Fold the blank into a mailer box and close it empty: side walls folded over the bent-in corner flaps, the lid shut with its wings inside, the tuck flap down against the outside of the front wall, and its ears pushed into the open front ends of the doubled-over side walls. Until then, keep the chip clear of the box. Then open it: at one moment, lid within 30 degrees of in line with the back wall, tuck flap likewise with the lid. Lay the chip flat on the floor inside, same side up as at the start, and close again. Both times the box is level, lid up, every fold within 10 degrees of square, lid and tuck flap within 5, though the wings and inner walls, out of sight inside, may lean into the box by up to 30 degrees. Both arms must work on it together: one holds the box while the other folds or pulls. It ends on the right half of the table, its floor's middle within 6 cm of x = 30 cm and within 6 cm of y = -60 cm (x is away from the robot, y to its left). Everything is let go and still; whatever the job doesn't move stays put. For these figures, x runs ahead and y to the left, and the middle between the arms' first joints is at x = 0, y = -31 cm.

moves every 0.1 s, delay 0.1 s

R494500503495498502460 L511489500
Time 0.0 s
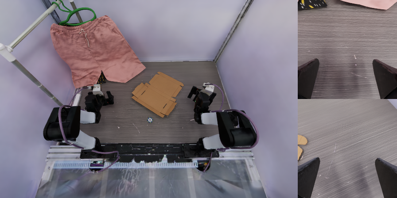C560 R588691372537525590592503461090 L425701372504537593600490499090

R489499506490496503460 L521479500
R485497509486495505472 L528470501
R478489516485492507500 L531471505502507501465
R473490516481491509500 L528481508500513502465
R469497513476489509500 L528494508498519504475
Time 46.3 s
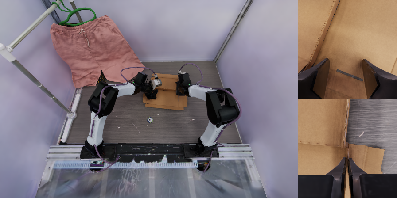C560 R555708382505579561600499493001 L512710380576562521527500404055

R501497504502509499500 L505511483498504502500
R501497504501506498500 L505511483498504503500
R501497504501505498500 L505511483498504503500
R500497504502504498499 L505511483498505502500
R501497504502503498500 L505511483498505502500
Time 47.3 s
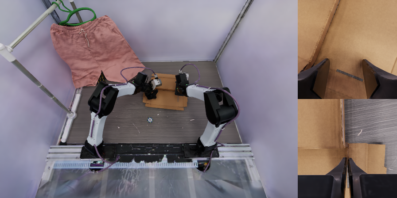C560 R555708382511579561599498485001 L512710380576562521527500404055

R501497503 L505511483498505502500
R501497503 L506511483498505502500
R501497503 L505511483498504502500
R501497503 L505511483498504503500
R501497503 L505511483498504503500
R501497503 L505511482498505502500
R501498503 L505511483498505502500
R501498503 L505511483498505502500
R500498503 L505511483498504502500
R500498503 L505511483498504503500
R500498503 L505511483498504503500
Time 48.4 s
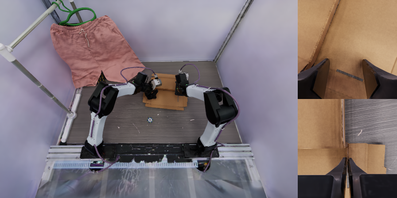C560 R555708382511579561599497486001 L512710380576562521527500404055

R500498502 L505511482498505502500
R501498502 L505511482498505502500
R500498502 L505511482498505502500
R500498502 L505511483498504503500
R500498502501501501514 L505511483498504503500
R500498502501501501511 L505511483498504502500
R500498502501501501509 L505511482498505502500
R500502498 L505511482498505502500
R500504495 L505511482498505502500
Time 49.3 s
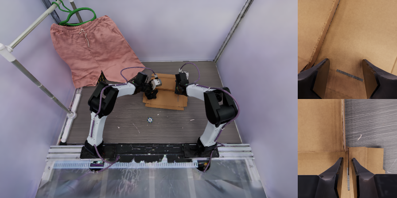C560 R555707384511577563599497485012 L512710380576562521527500404055

R500504495 L505511483498504502500
R500504495 L505511483498504503500
R499504495 L505511483498504503500
R499504495 L505511482498505502500
R499504495 L505511482498505502500
R499504495 L505511482498505502500
R500504495 L505511482498504502500
R500504495 L505511483498504503500
R501504495 L505511483498504503500
R501503495 L505511482498505502500
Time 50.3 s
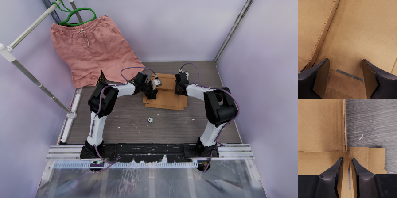C560 R554707384510577563599499486012 L512710380576562521527500404055

R501503495 L505511482498505502500
R501502497 L505511482498505502500
L505511482498504502500
L505511483498504503500
L505511482498504503500
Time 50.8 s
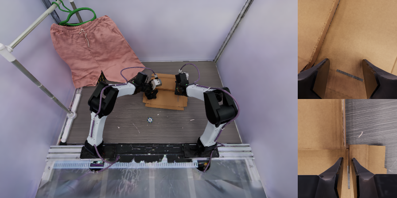C560 R555708383510578562599498486012 L512710380576562521527500404055

L505511482498505502500
R500492496 L505511482498505502500
R500485492 L505511482498505502500
R499478489 L505511482498504502500
R499470488 L505511483498504503500
R499473482500500505528 L505511483498504503500
R500481474498499511528 L505511482498505502500
R502490467495498515520 L505511482498505502500
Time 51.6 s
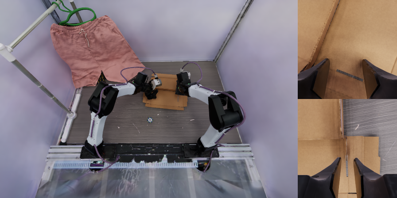C560 R555700378508579561599501486038 L512710380576562521527500404055

R503494465493498518500 L505511482498505502500
R503493467493498520500 L505511482498504502500
R500491468494497521500 L505511483498504503500
R499497469495496522500 L505511483498504503500
R499503471496495522500 L505511482498505502500
